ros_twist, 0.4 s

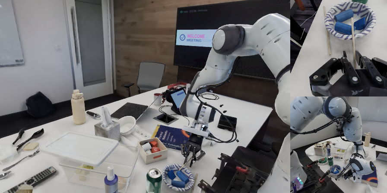R 367 -136 26, -12 68 -73, 99 10 -7, 28. Camera 89 543 646, 62 -71 -34, -75 -67 3

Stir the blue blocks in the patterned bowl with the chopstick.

twist: {linear: {x: 0.001, y: -0.003, z: 0.006}, angular: {x: 0.00, y: 0.00, z: 0.00}}
gripper: {position: 0.030}
